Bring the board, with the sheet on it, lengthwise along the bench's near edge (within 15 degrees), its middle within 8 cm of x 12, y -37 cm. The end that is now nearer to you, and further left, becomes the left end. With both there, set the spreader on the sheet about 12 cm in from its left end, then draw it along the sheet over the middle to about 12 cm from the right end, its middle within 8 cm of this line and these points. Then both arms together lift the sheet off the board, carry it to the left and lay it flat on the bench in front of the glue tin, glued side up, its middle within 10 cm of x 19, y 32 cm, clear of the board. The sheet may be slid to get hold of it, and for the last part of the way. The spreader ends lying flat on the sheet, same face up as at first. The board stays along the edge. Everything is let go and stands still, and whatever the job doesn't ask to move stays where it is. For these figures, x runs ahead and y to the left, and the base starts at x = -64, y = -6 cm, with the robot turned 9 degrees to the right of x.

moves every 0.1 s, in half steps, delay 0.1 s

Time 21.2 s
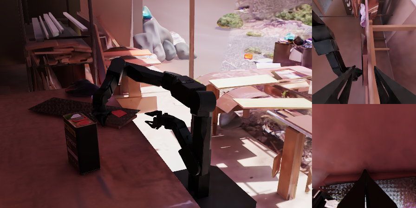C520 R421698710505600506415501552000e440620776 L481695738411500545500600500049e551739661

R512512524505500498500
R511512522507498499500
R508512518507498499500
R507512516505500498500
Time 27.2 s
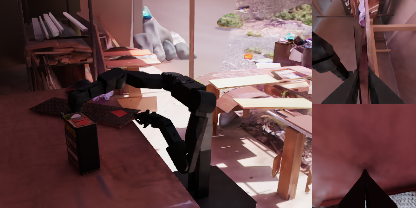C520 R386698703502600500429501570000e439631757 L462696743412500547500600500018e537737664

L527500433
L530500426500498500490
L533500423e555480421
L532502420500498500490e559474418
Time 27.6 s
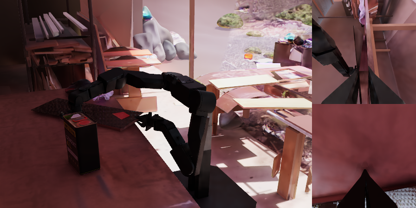C520 R385698703502600500429501571000e439631758 L467696731412500548500600501018e544734653

L531502424
L530502426500498500490
L532502426
L532502425498498499490
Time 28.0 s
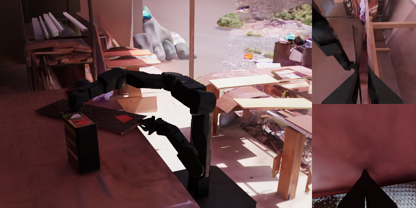C520 R385698703502600500429501571000e439631758 L472696717413499550500600500018e555728638

L532502426
L532502426498500499490
L533504427e576434434
L532504426e575428437
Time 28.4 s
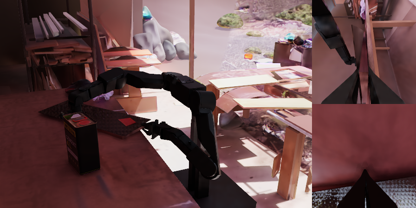C520 R385698703502600500429501571000e439631758 L477696703414499551499600501018e569718625

L530504430498500499490
L528504431
L525504426
R499502504 L525504426499498497490
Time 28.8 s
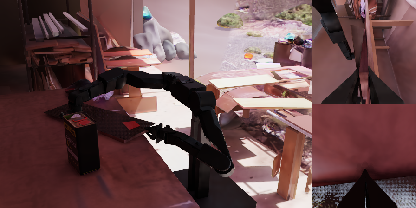C520 R386698703502600500429501570000e439631758 L483696690415499553499600501018e582703615

R499502504 L523506425
R503502508502502501500 L523506427
R507502516 L525506428498498499490
R520500525503502499500 L524506430498500499490
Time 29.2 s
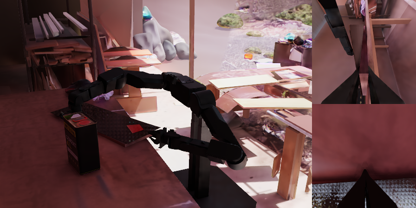C520 R386698702502600500430501571000e439631759 L488696677416498554499600501018e592686610

R524496542503506499500 L520508433
R528498554503504497500 L515508448499502497490
R529498557503504497500 L509506463499506497490e499450487
R530498553504504495500 L503504477499510497490
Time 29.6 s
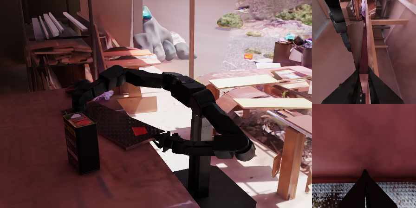C520 R391698708502600501433501575000e438628766 L492696667418499557499600501018e596674606

R533498552504504495500 L502506490499512497490
R535500553504506495500 L498504495500512500490
R539500553504504495500 L497502497500512500490
R539502553504502495500 L497502497500508500490
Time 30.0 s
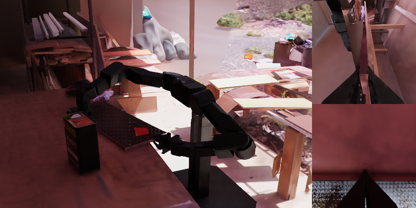C520 R395697716503600502438500578000e438625775 L493696666424500565500600500018e595671605

R542502552505502493500 L499502497500506500490
R543504552506504491500 L499504497
R543506552505502493500 L495504496
R544508550505502493500 L494504493
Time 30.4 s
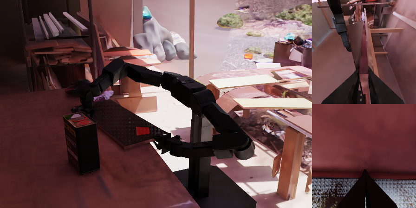C520 R400697724504600503441500581000e438622783 L493696667427500569500600500018e595671605

R548508552506502491500 L494504493
R543510543506500491500e504502543 L496504494
R538510535506500491500e503506536 L496504494
R520506515 L496504494
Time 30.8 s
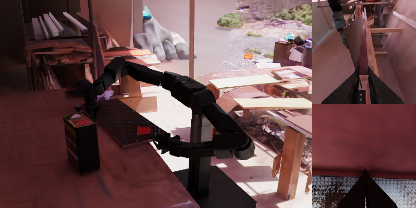C520 R404696730505600505444499583000e439621790 L493696667427500568500600500018e595671605

R506502502502498496500 L498504495
R496490494498498499500 L497504497
R491480490 L497504497
R487474488 L497504497
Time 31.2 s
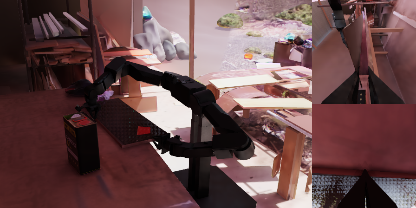C520 R404695731508600506443499582000e439621790 L493696666426500568500600500018e595671605

R485472483496500505500 L499504497
R490472483496500505500 L501504498
R495474487 L501504498
R495470487496500505500 L501504498
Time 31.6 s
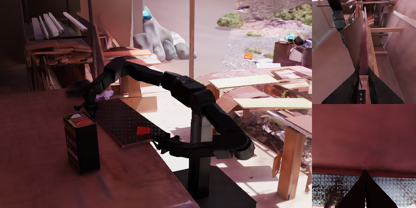C520 R403694730508600506444499583000e439621789 L492696666426500568499600500018e595671605

R495466485495498507500 L501504498
R497462486495498507500 L501504498
R497462486498500506500 L501504498
R499470487
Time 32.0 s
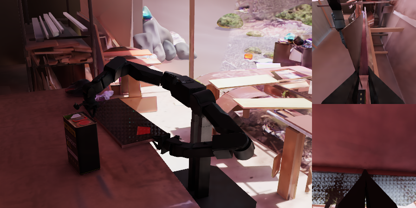C520 R402692729507600505444499583000e440620789 L492696666426500568499600500018e595671605

R498476488
R497478492
R496478494
R498484495
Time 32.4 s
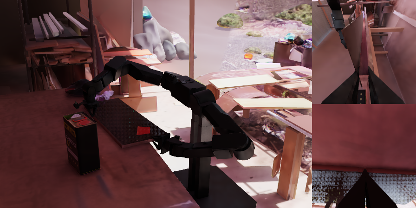C520 R402690728505600505443499582000e440619789 L492696666426499568499600500018e595671605

R500492496
hold
hold
hold
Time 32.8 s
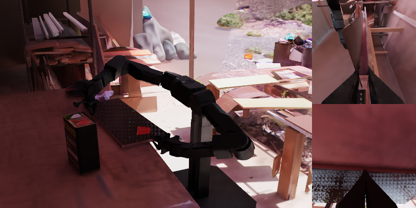C520 R402689728505600505443499582000e440618788 L492696666426499568499600500018e595671605

hold
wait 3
R500502500498500499540 L500502500500500500529
R500502500498500499540 L500502500500500500529
R499502502500500500540 L501500503500500500524
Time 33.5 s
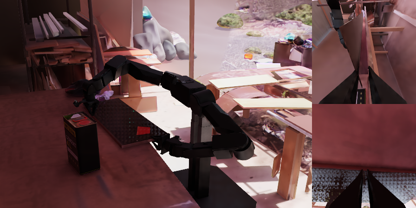C520 R402688727505600504443499582030e440618789 L491698664425501566500600499041e595671605

R498502504500500500540 L508490518502504501505
R498502504500500500540 L508490518
R498502504500500500540 L507490516
R498502504500500500525 L504494510
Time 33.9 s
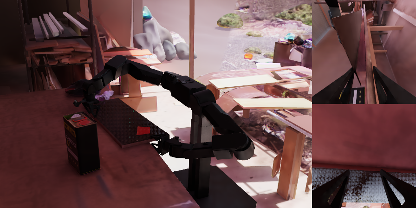C520 R402688727505600504443499582088e440618789 L492697665425500566500600500045e595671605

R499502502500500500511 L502498505
hold
hold
hold
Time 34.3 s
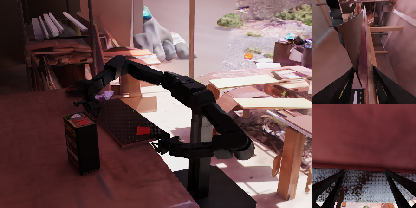C520 R402688727505600504443500582099e440618788 L492697666426500567500600500045e595671605

hold
R503502493500504500500
R504500484500508500500 L502500501
R510496465499514502500 L513500505500496500500
R516494444499518502500 L521500511500494500500
R521492433499518502500 L539500520498492499500
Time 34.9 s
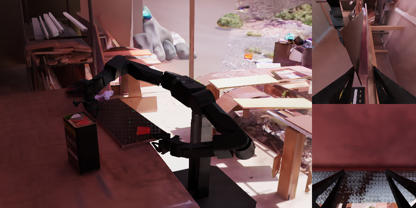C520 R403687723504600504454499589099e441617784 L494697667423499564500600501045e595669605

R518492434499520504500 L546496525497488501500
R517494436499522502500 L547500528499492497500
R520494435499522502500 L538494524501494498500
R519494432499522502500 L524488516498496499500
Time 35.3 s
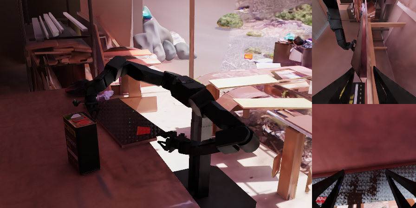C520 R406684712501600503470498596099e441616773 L502696670417499556500600501045e596661604

R520498435500520500500 L513482512
R517500436499522502500e501522440 L504476506
R519504437498524499500e501528440 L503476503
R523510434497522497500 L500484500
